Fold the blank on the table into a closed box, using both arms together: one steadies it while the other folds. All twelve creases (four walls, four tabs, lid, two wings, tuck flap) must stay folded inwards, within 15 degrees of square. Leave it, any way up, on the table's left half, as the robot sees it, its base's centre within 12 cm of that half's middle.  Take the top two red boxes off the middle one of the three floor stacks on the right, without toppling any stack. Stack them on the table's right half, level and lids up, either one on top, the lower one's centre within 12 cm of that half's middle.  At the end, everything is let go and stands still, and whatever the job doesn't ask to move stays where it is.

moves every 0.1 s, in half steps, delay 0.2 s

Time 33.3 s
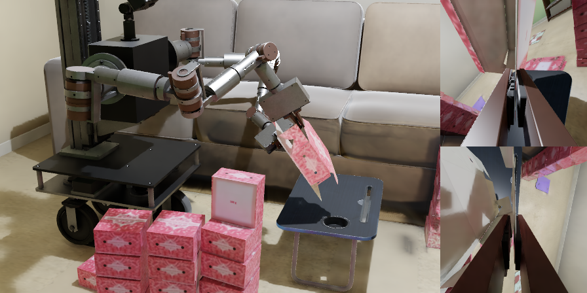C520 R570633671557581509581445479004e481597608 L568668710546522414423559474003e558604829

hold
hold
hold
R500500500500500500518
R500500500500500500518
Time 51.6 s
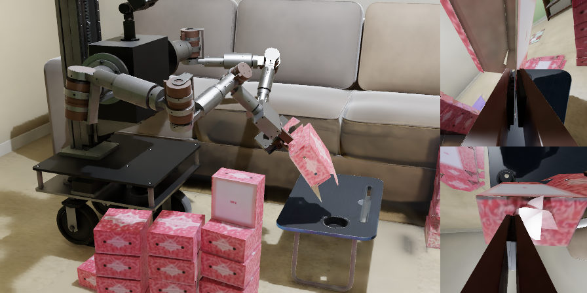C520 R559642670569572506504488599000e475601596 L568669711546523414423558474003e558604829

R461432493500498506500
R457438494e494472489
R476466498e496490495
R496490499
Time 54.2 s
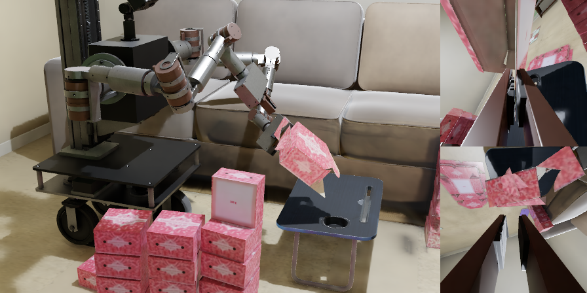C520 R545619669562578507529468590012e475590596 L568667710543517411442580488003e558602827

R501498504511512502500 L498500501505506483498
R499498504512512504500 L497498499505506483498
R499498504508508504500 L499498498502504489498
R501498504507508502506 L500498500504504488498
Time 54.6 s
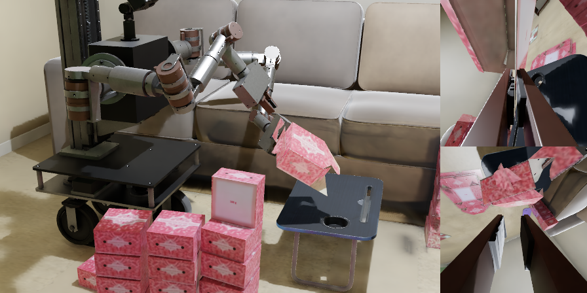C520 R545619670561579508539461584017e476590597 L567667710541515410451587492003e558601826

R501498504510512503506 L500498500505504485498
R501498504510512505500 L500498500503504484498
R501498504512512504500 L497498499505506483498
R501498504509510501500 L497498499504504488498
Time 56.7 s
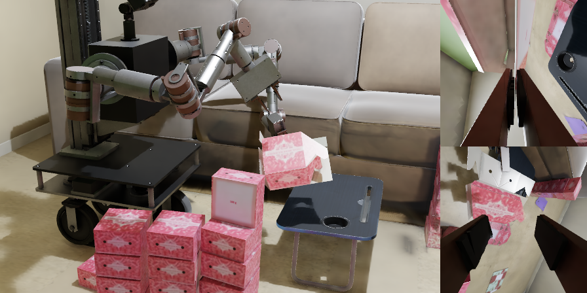C520 R546616677554582518583444506053e480596605 L565664710524509403535592517003e557592819

R506502511520524508500 L497496499504508464498
R508504510519524510500 L497496499500506464498
R508506512517524511500 L498498501500506464498
R509506514517524511500 L498498501500506464498
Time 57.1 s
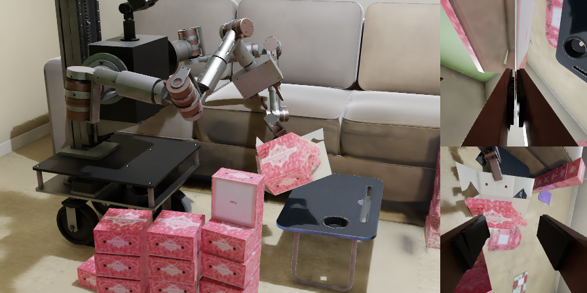C520 R547616679553582521585451481055e481598607 L565662709520505402560578517003e556590816

R508506512517524511500 L497496499500506464498
R510506511516524509500 L497498499500506464498
R510506511516524509500 L496498499500508464498
R508506512517524511500 L496498501500508464498
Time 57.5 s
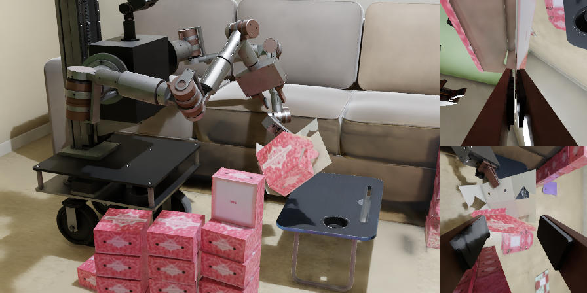C520 R550617681550584522582461459055e482600612 L564661709516500401581558513003e555591813

R508506512517522511500 L498496501500506464498
R508506512517522511500 L497496499500506464498
R508506512517524511500e507514525 L497496499500506464498
R509506514516524509500e507514525 L497498499500506464498
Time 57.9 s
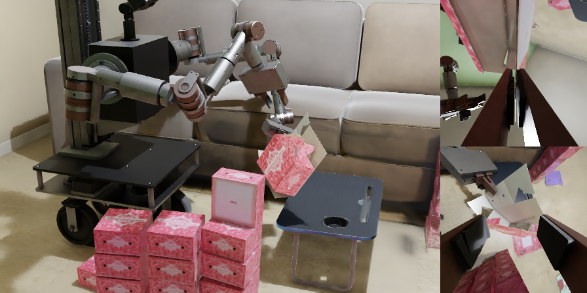C520 R552618683547585524576475440055e483602616 L564660709510496401594532509003e554591811

R509506514517524511500 L497496499499506462498
R510506511515524512500 L498496501499506462498
R508506512516524509500 L498498501500506464498
R508506512517524511500 L497498499500506464498
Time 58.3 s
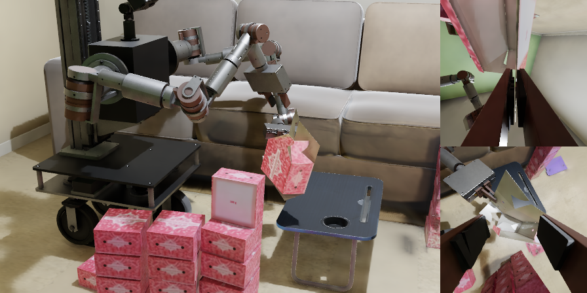C520 R554619686545586525564489424055e484604620 L563660709504494400600504504003e553592808

R510506511517522511500 L496496499500508464498
R508506512516522509500 L496496499500508464498
R508506512517524511500 L497496499499506462498
R511514513512518509500 L500498500499504473498
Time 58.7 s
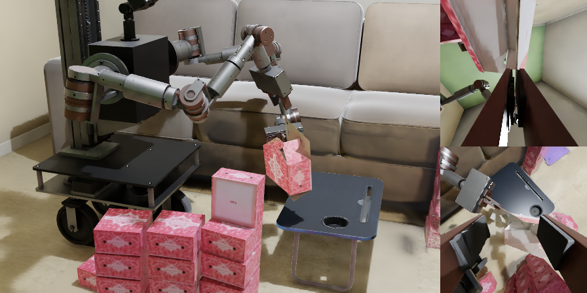C520 R556621688543586528549504413055e485606623 L562660709497494400597476499003e552592806

R511520513506510506500 L500498500498502484498
R510522511506510504500 L498498501499502485498
R509514507505506502500 L498500501501502491498
R501518502
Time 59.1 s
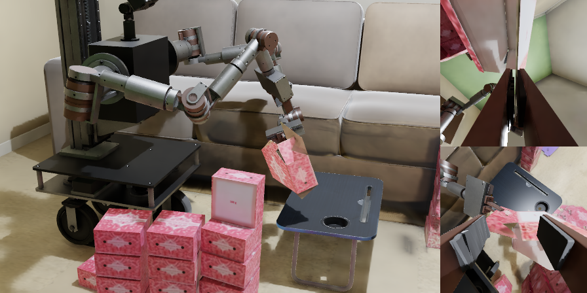C520 R558624691542586530539513409055e485608626 L562660709494494400592460497003e552591804

R494524502
R494528502
R496528501
R496524501
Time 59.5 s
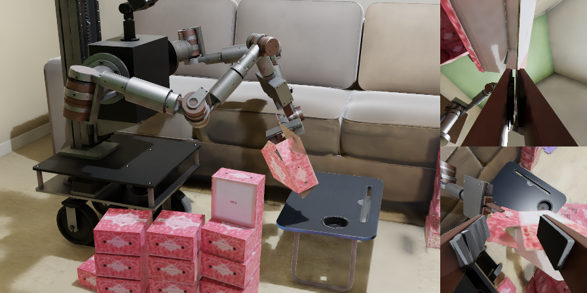C520 R558628692541586531538515409055e485611626 L562660709493494400591459496003e552591804

R489520498
R481518494501502497500
R478516493
R478518491
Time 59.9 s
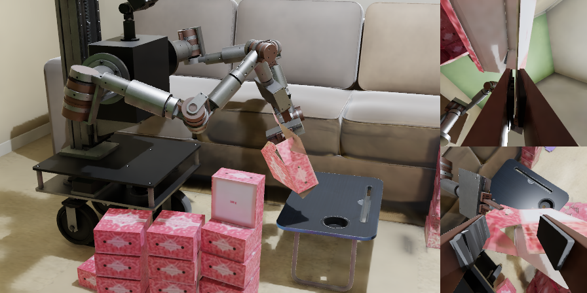C520 R556632692543585531538515409055e483616624 L562660709493494400591459496003e552591804

R478516493499500498500
R478516493
R487512494
R490516497502502495500
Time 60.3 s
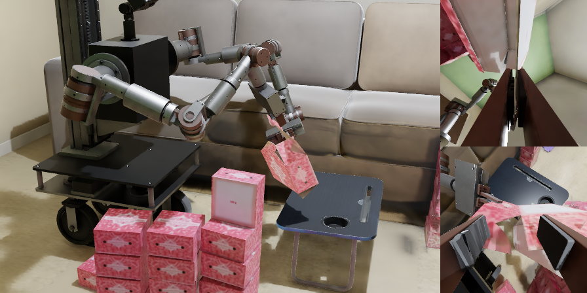C520 R551636690544584531537514408055e481621620 L562660709493494400591459496003e552591804

R487522498504502492500
R485526495504500494500
R486526497504500492500
R486526497502502493500
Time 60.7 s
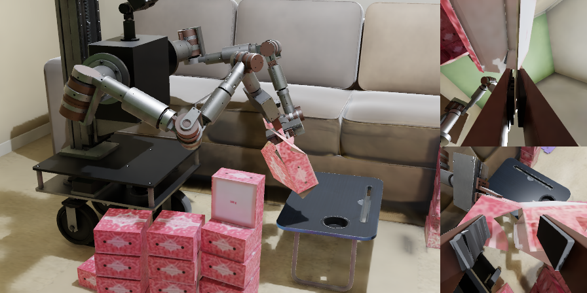C520 R549640690547582533538515409055e479626617 L562660709493494400591458496003e552591804

R486526497502502493500
R490518497
R494520500503500497500
R497524503506502492500
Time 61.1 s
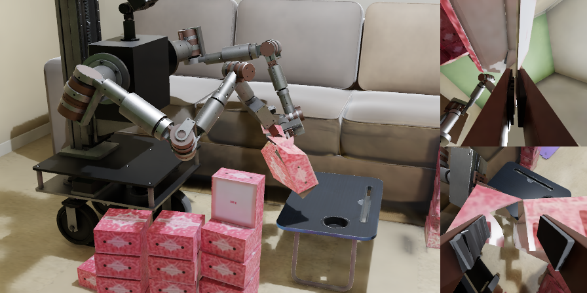C520 R546645689551579534538515409055e475633613 L562660709493494400591458496003e552591804

R496528501503502490500
R496530499504502492500
R496522501
R499522504501500497500
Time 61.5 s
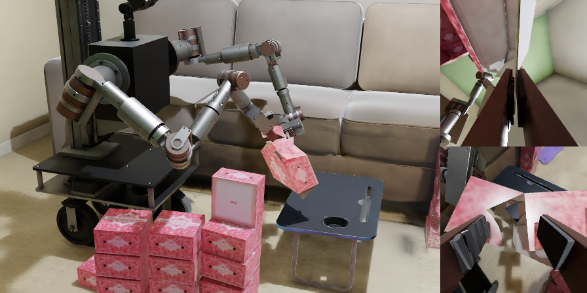C520 R546649690558574536538515409055e471638611 L562660709493494400591458496003e552591804

R504522505
R503518503
R501508502e494514506
Re496510506
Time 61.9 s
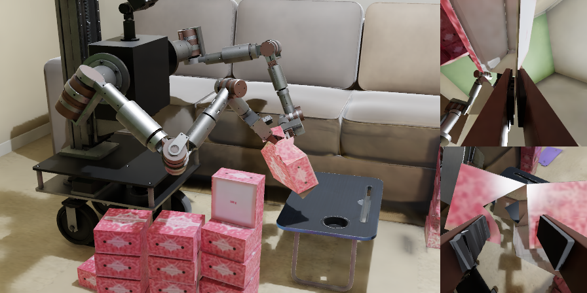C520 R546653690559572536538515409055e469642610 L562660709493494400591458496003e552591804

R499494496500500500465
R500486489499500503465
R500484489498500505485
R499484492
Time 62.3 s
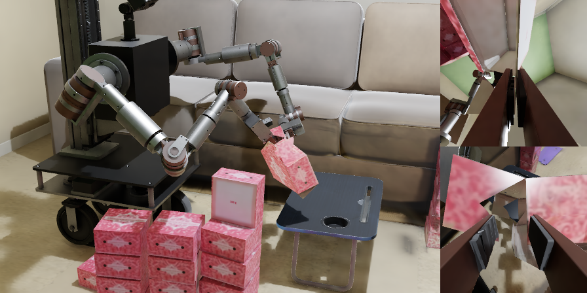C520 R545654690558574536538515409024e469642611 L562660709493494400591458496003e552591804

R501486491499500503500
R499488492499498504500
R500488494499498503500
R502490493
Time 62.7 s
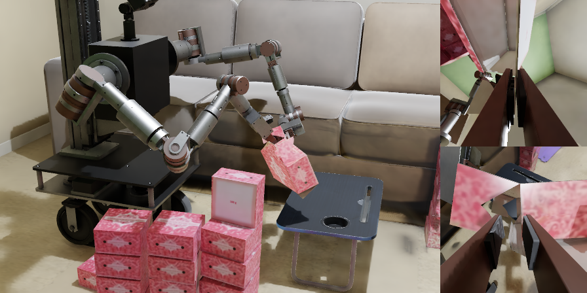C520 R545651688555576535538515409021e470639610 L562660709493494400591458496003e552591804

R501492496499500503500
R501494496
R501492496499500503500
R501494496
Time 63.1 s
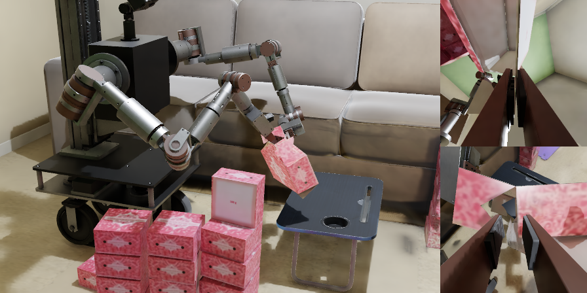C520 R546649686554577534538515408021e471637610 L562660709493494400591458496003e552591804

R501494497
R499494496
R499494496499500503500
R501496497
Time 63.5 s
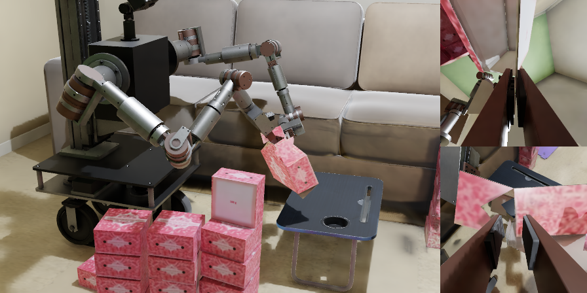C520 R545648685553578534537515408021e472636610 L562660709493494400591458496003e552591804

R502496499
R499496498
R499496496
R501496496499500503500
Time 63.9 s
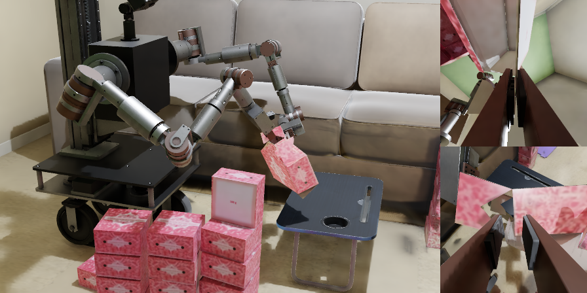C520 R545647685552579533537515408021e473635610 L562660709493494400591458496003e552591804

R501496497
R500494500
R499496498
R501496496
